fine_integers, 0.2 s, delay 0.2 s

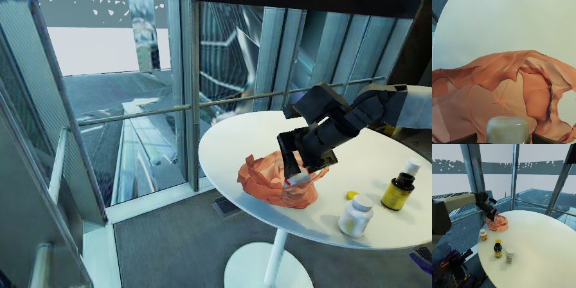R 530 191 108, 60 -13 -79, -17 -99 3, 73. Camera 251 599 440, 76 -42 -49, -48 -88 2
52965,19063,10835,28823,-2271,9908,7299

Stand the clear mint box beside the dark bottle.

54064,18741,7343,29411,-2214,9081,7260
